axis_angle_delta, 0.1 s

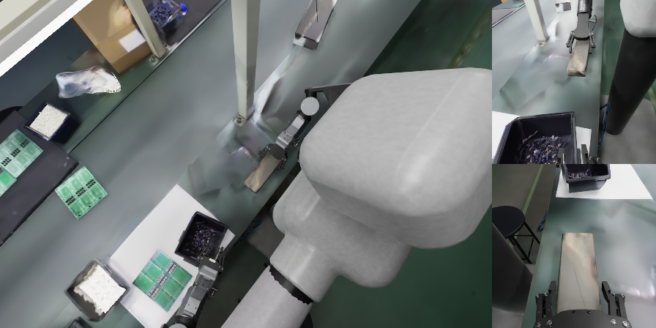R 184 -55 28, 0 82 -58, 100 0 0, 69. L 141 292 72, 26 -73 -64, -96 -24 -11, 27. Camera 118 163 873, 15 -19 -97, -78 -62 0

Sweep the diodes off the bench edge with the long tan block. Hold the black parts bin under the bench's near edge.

right position: -0.1 -1.5 2.5; rotation: -0.91 0.32 0.27 0.6; gripper: 7.0
left position: -0.3 1.4 3.4; rotation: 0.86 0.46 0.20 0.1; gripper: 2.8
